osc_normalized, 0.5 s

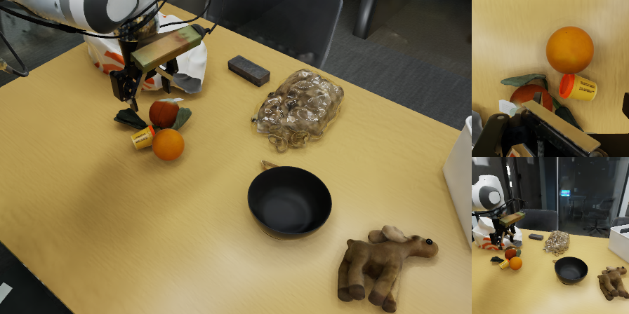R 535 106 153, 0 -3 -100, -100 8 0, 84. Camera 138 -466 735, 51 42 -75, 65 -76 1

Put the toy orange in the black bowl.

[-0.002, -0.080, -0.034, -0.003, 0.022, 0.004, -0.90]
